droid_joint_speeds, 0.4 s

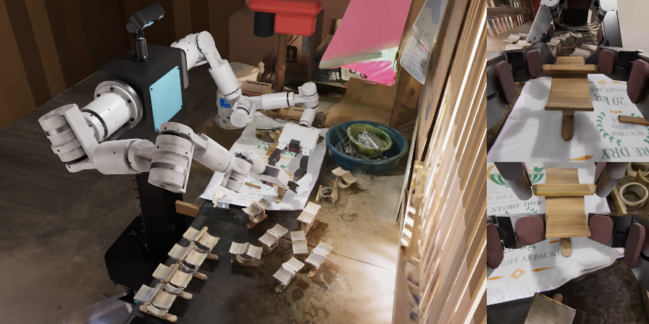R joints -159 -82 -52 95 17 10 -95, 495 121 87, 11 67 -73, 99 -17 0, 24. L joints -114 -81 83 -78 -84 103 77, 499 147 128, -2 -97 -24, -100 2 2, 74. Camera 826 -1243 1161, -28 78 -56, 94 34 0

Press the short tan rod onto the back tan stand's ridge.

[0.01, -0.01, 0.00, -0.01, 0.00, 0.03, -0.02, 0.87, 0.00, 0.00, -0.01, 0.01, 0.00, 0.00, 0.02, 0.01]
